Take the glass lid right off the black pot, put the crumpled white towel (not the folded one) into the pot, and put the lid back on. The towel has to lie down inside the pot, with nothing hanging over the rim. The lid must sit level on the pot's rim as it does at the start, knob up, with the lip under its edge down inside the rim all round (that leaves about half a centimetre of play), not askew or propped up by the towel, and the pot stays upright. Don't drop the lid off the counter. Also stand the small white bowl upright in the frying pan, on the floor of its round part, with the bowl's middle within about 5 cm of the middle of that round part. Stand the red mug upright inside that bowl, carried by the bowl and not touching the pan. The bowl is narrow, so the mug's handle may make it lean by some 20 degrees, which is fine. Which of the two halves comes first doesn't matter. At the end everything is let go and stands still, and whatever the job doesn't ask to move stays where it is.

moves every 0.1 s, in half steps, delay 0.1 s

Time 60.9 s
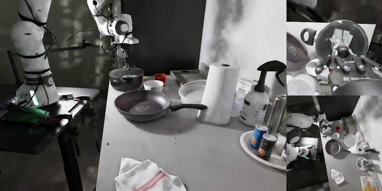C524 R469591573498600497485502599046e413456497

R494510495
R494508495
R494506495
R494506495
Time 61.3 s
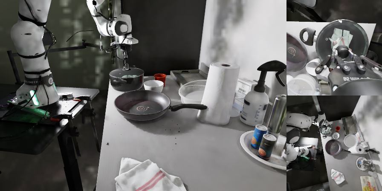C524 R469591573500600499485501599046e413456497

R494506495
R494506495
R494506495
R494506495
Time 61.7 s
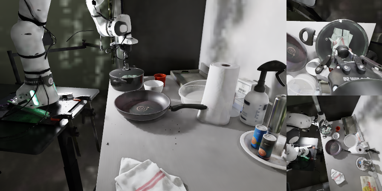C524 R469591573501600499485501599046e413455497

R494506495
R494506495
R494506497500500502516
R494506497500500502516
